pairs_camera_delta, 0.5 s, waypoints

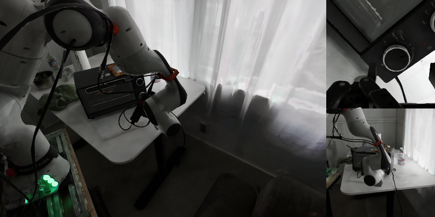R -100 -52 950, -42 -40 81, 48 -86 -18, 63. Camera 647, -6 -77 -63

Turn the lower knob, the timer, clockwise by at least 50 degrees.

position x=-17 y=-15 z=+52 rotation rx=+5.3 ry=+1.8 rz=-5.5 grip=-1
